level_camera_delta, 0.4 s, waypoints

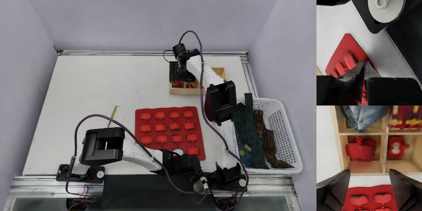R 129 863 644, 3 93 38, 100 -2 -1, 65. L 164 927 259, 64 74 21, -55 63 -56, 0. Camera 944, 1 86 51, 100 -1 0

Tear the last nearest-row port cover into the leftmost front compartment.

R522498332483494505499 L481523500500500504500
